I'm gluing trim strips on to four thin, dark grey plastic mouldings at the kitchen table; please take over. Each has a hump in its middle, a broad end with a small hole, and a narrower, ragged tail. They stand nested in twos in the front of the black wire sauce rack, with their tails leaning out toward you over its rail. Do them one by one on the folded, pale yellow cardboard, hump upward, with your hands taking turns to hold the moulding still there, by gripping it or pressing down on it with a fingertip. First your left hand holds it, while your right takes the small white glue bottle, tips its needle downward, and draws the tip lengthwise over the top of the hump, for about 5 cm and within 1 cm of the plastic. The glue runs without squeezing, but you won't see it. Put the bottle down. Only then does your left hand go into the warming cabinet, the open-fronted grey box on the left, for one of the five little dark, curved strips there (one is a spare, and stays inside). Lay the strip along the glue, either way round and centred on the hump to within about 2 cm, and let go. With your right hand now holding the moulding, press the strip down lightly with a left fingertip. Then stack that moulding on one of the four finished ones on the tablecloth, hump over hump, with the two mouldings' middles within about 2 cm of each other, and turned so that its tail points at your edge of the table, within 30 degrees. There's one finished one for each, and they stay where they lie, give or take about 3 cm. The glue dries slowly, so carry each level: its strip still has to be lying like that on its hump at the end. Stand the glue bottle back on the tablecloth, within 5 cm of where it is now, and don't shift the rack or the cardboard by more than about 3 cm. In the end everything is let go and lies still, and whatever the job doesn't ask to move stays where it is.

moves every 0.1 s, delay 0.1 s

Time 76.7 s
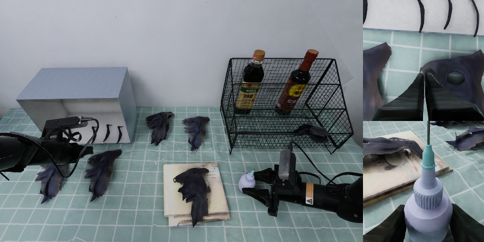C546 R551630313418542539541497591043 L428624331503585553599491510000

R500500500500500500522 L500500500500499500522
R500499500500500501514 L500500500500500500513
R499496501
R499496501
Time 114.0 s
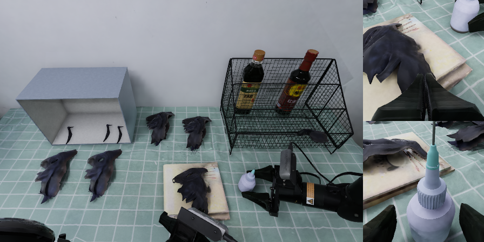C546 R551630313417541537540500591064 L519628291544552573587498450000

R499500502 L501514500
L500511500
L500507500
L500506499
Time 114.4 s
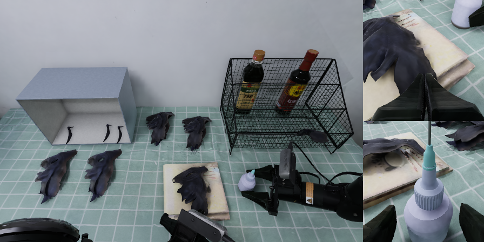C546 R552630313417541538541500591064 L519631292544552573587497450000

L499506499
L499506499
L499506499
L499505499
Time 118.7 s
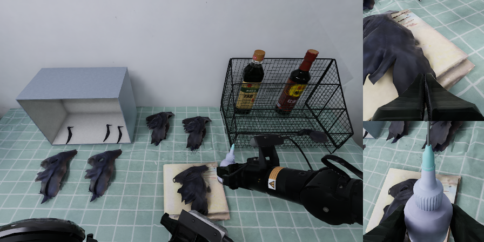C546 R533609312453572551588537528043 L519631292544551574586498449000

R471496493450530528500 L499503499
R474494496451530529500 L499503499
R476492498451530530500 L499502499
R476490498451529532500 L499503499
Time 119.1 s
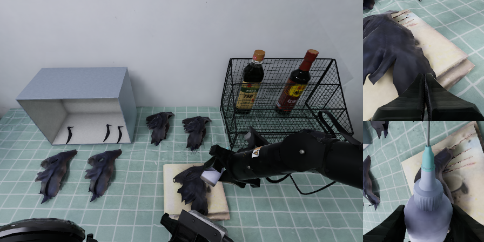C546 R524608309445580525573561469043 L519631292544551574586498449000

R476489498450527533500 L499503499
R476488498450526534500 L499503499
R476486499450523535500 L499503499
R476484499450522536500 L499503499
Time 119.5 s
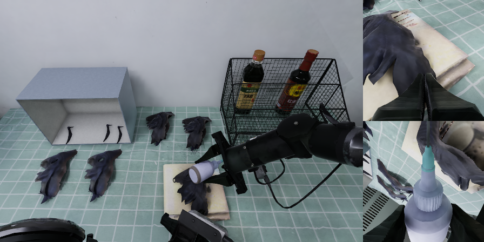C546 R517607309425566505535546418043 L519631292544551574586498449000

R477484500453519534500 L499502499
R479485500456517533500 L499502499
R477494492463511525500 L499503499
R474501486469505520500 L499503499
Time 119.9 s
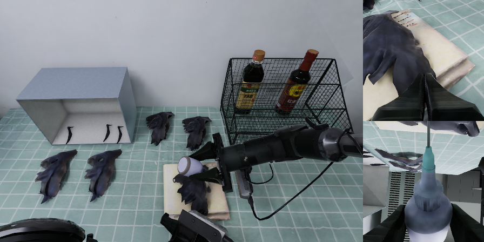C546 R510604309408538497505505400043 L519631292544551574586498449000

R474506482479499512500 L499502499
R475508480486495507500 L499502499
R485503486493495504500 L499503499
R492498492496497504500 L499503499
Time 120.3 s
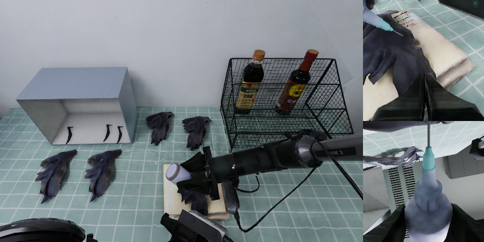C546 R502608304404528491504482402043 L519631292544551574586498449000

R496493497498498504500 L499503499
R497492499499499504500 L499502499
R497492499499499504500 L499503499
R497493499499499504500 L499503499
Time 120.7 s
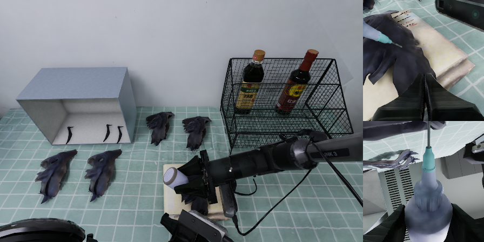C546 R501609302405528489505481402043 L519631292544551574586498449000

R498494500499499503500 L499503499
R499496501 L499502499
R499498500 L499503499
R500499500 L499503499
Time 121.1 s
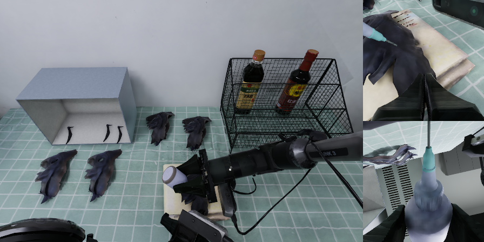C546 R501607302404525488507480402043 L519631292544551574586498449000

L499503499
L499502499
L498503499
R500505501 L499503500500500501505
R499510501500499499500 L499503499
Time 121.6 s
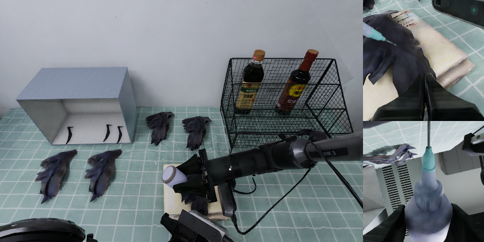C546 R501607302404525488507480402043 L519631292544551574586498449000

R499507506 L499502499
R499501511503500500500 L499502499
R499498514504501501500 L498503499
R500499516504501501500 L499502499
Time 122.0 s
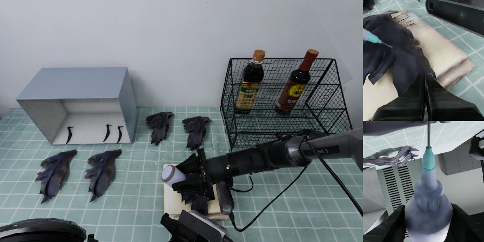C546 R500609304404525488507480402043 L519631292544551574586498449000

R500500517505501501500 L499502499
R499500517505501501500 L499502499
R500501517505501501500 L499502499
R500502517505501501500 L499503499
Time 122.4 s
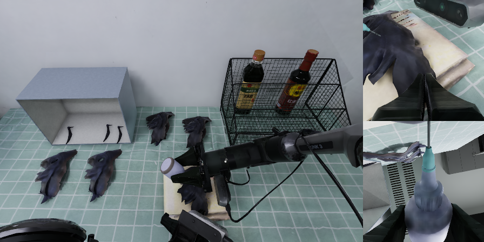C546 R499608310403524490506483402043 L519631292544551574586498449000

R501502517505501501500 L499503499
R502500516505502501500 L498502499
R508489514508503500500 L499502499
R515478513512503499500 L499503499
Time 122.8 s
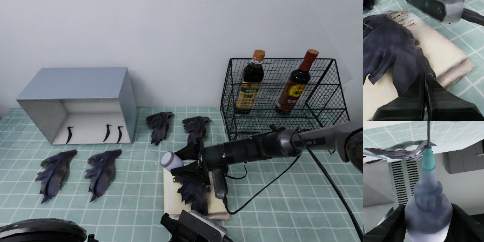C546 R499609314403523493505487401043 L519631292544551574586498449000

R519482509522498491500 L499502499
R521492504530493481500 L499502499
R523503500541488471500 L497492499
R525508499549484465500 L496481498
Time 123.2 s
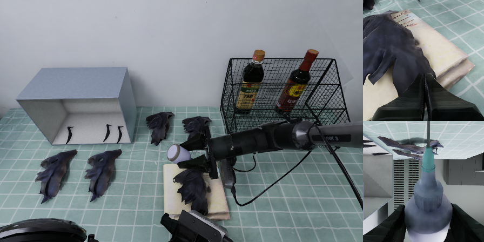C546 R504604317406533495508509401043 L519631292544551574586498449000

R527509500553481463500 L483469495498499502500
R527508501555478463500 L469456494
R528507502555476464500 L449461514495492502500
R529507502555475464500 L435471534491487504500
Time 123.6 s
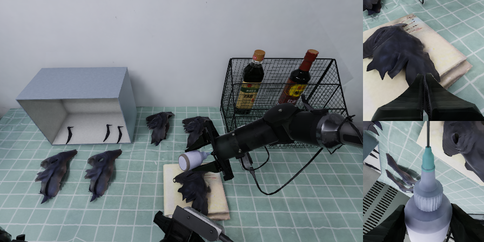C546 R512606316425565504540551424043 L514623290542555572586499450000

R530508502554473465500 L429481547489483505500
R531507503554471466500 L429485548489483504500
R532504505555469468500 L432490544489485503500
R532501505556467470500 L434492542489486502500
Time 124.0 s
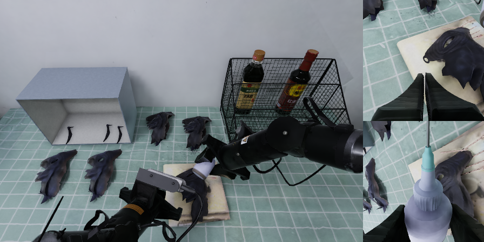C546 R521609314447581525578559477043 L491618304526568569594498467000

R534498505558466472500 L437494541490487500500
R535495505559465475500 L438496541490488499500
R533498504555464478500 L437499541490490497500
R528501502549462481500 L435503541490492497500
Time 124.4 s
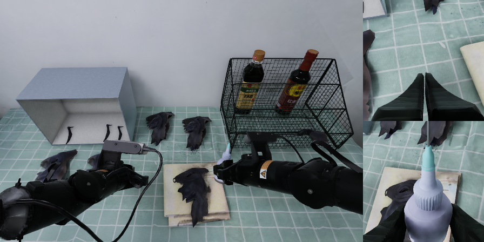C546 R534612314456573553589528536043 L468620317514578561599494485000

R522504499538463486500 L436506539491496495500
R518507497530465490500 L438506538493498493500
R515511494521467497500 L452503531497499493500
R514513491514469503500 L465500524500500494500
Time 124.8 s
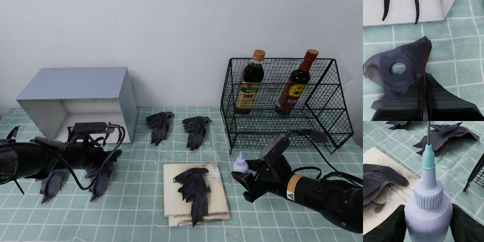C546 R546617316446559560571493570043 L446624329515585551599487493000

R511513489508470512500 L482497514501501497500
R510512488505471519500 L494494508502501498500
R504513491505478518500 L499492505
R499516493505485514500 L499492504
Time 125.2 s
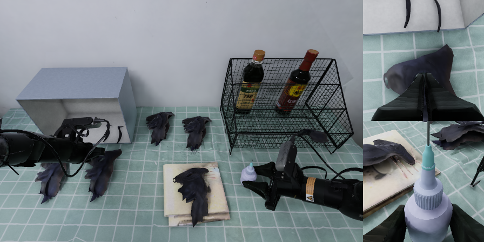C546 R552625315426550545550496587043 L440625333519585549598482493000

R496513495505492508500 L499493504503500501500
R495508497505495506500 L499493504503500501500
R496501498504497504500 L499493503
R497500498503498502500 L499494503
